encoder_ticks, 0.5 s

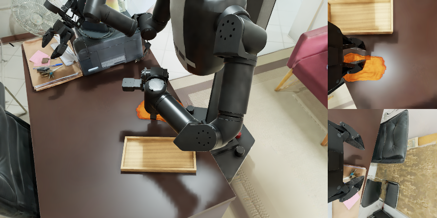R joints -22 -9 -12 -112 34 67 60, 598 -334 206, 79 21 -57, 27 -96 2, 92. L joints -38 39 -71 -121 131 41 90, 235 56 41, 7 -6 -100, -43 -90 2, 33. Camera 441 716 978, -22 -57 -79, -93 38 -1
1793,1951,1914,775,2433,2809,2726,92,1620,2495,1244,668,3538,2513,3071,33

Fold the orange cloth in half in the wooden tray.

1793,1951,1914,775,2433,2809,2726,92,1561,2486,1173,683,3547,2488,3059,33
